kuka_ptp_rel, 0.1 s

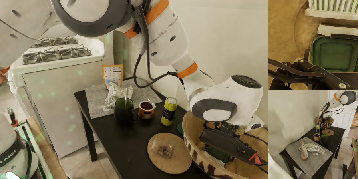R joints -22 52 -17 -88 25 147 -58, 595 -444 24, 15 -10 -98, -9 99 -11, 89. Camera 105 -426 519, 61 59 -53, 72 -70 5

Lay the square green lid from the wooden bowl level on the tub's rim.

PTP_REL {A1 -0.71, A2 0.27, A3 0.50, A4 0.74, A5 0.13, A6 -1.01, A7 -0.16}
GRIP(88.1)
